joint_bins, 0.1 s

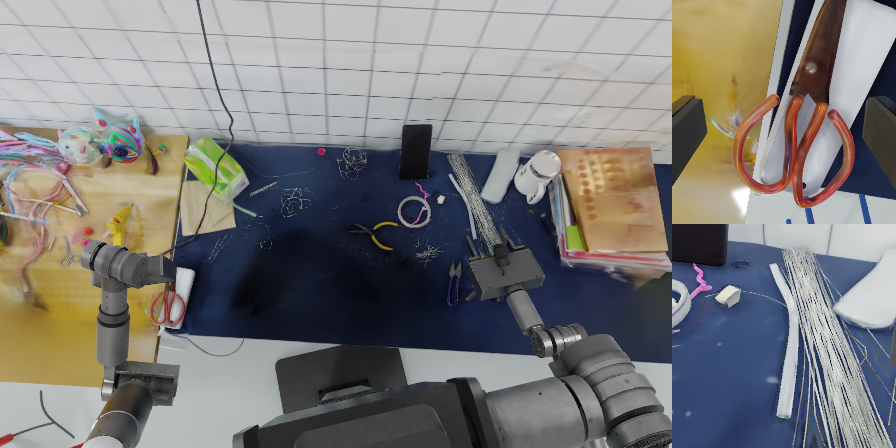R joints 61 -72 -77 -119 27 26 -7, 370 -421 92, 92 0 -38, 1 -100 2, 80. L joints -113 -83 111 -117 -19 133 -27, 437 400 108, 3 -1 -100, -8 -100 1, 58. Camera 121 20 1287, 29 -7 -95, -22 -98 0

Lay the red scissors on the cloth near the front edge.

128 128 128 128 128 128 128 255 131 136 139 119 115 128 119 180
